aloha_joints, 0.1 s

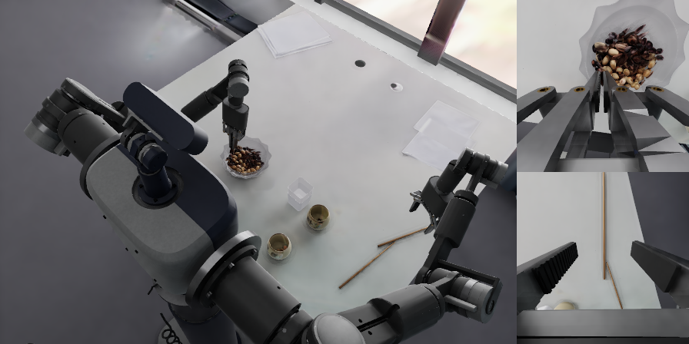R joints -32 73 61 -53 35 103 36, 629 -340 88, 0 1 -100, -41 -91 -1, 74. L joints -116 -95 123 -107 -16 137 -52, 429 294 98, -9 4 -100, 16 -99 -5, 4. Camera -158 -403 1240, 41 40 -82, 70 -71 0
[-2.031, -1.651, 2.141, -1.875, -0.284, 2.385, -0.904, 0.05, -0.552, 1.274, 1.061, -0.930, 0.607, 1.804, 0.634, 0.98]

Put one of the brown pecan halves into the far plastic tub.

[-2.035, -1.657, 2.137, -1.878, -0.284, 2.386, -0.909, 0.01, -0.552, 1.274, 1.061, -0.930, 0.607, 1.804, 0.634, 1.00]
